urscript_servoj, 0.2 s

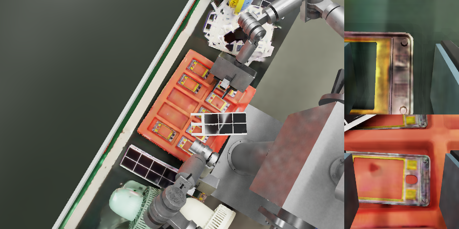R joints 147 -58 8 94 -97 47 -35, 315 -141 122, 4 64 -77, 100 -6 0, 40. L joints 4 104 52 -85 83 -70 -9, 224 259 28, -1 53 -85, 100 4 1, 36. Camera 360 141 1268, 6 -9 -99, -87 -50 -1
servoj([2.5687, -1.0089, 0.1402, 1.6385, -1.6862, 0.8248, -0.6092]) # right
rq_move(131) # right
servoj([0.0728, 1.8141, 0.9105, -1.4751, 1.4480, -1.2259, -0.1537]) # left
rq_move(144) # left

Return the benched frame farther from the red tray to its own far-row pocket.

servoj([2.5638, -1.0063, 0.1389, 1.6352, -1.6852, 0.8215, -0.6189]) # right
servoj([0.0778, 1.8072, 0.9103, -1.4830, 1.4611, -1.2220, -0.1613]) # left
rq_move(142) # left
